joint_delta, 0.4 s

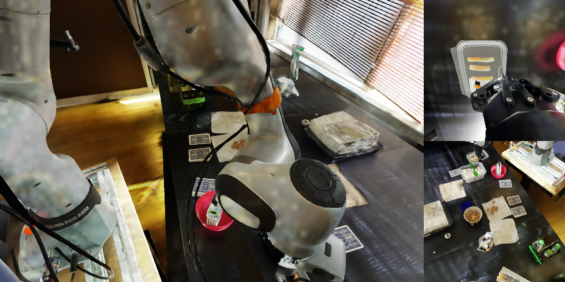R joints -15 27 -26 -138 32 159 -55, 335 -339 25, -1 1 -100, 23 97 1, 7. Camera 143 -413 572, 40 65 -65, 84 -54 -2

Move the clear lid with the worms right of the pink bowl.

R485527511528508504491493
